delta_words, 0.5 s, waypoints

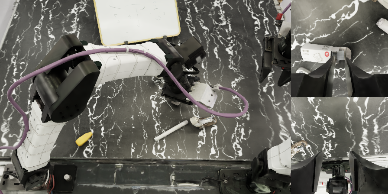R 370 576 372, 0 100 7, 98 1 -20, 49. L 107 680 364, 39 92 -4, -45 15 -88, 18. Camera 707, 1 88 47, 100 -1 0

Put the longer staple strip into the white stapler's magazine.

R right 0 tipaway 0 open 1 L left 2 down 5 near 1 tipaway 0 close 1
